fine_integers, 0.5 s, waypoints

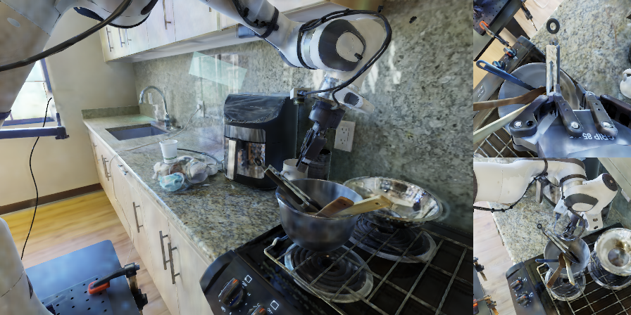R 616 -77 203, -32 19 -93, 74 66 -12, 34. Camera 134 -414 420, 59 74 -33, 78 -62 -1
61582,-7700,20288,-11607,-25007,-584,3383

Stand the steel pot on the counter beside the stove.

65416,-8399,19160,-12404,-26761,2129,3412
